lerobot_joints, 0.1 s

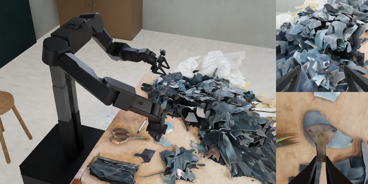R joints -74 18 109 -39 -44 55 27, 559 -194 46, 5 7 -100, 100 2 6, 16. L joints 11 -36 -20 113 29 29 -52, 470 281 191, 85 -1 -53, -1 -100 -1, 81. Camera 898 -1474 1257, -27 78 -56, 94 33 0
{"right_j1.pos": -74.4, "right_j2.pos": 18.2, "right_j3.pos": 109.3, "right_j4.pos": -38.9, "right_j5.pos": -44.2, "right_j6.pos": 54.7, "right_j7.pos": 26.5, "right_grip.pos": 16, "left_j1.pos": 11.0, "left_j2.pos": -36.2, "left_j3.pos": -20.4, "left_j4.pos": 113.0, "left_j5.pos": 29.4, "left_j6.pos": 29.1, "left_j7.pos": -51.9, "left_grip.pos": 81}

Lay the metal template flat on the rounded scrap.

{"right_j1.pos": -73.4, "right_j2.pos": 17.3, "right_j3.pos": 109.7, "right_j4.pos": -37.0, "right_j5.pos": -43.0, "right_j6.pos": 54.5, "right_j7.pos": 25.1, "right_grip.pos": 11, "left_j1.pos": 11.0, "left_j2.pos": -36.2, "left_j3.pos": -20.4, "left_j4.pos": 113.0, "left_j5.pos": 29.4, "left_j6.pos": 29.1, "left_j7.pos": -51.9, "left_grip.pos": 82}
